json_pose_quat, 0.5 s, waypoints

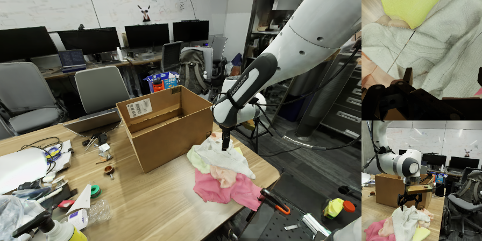R 468 -132 131, 0 1 -100, -62 79 1, 83. Camera 177 342 677, 65 -48 -59, -63 -78 -6
{"arm": {"position": [0.468, -0.132, 0.131], "rotation": [0.001, 0.325, -0.946, -0.005], "gripper": 0.083}}

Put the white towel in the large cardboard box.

{"arm": {"position": [0.470, -0.133, 0.078], "rotation": [0.000, 0.325, -0.946, -0.004]}}
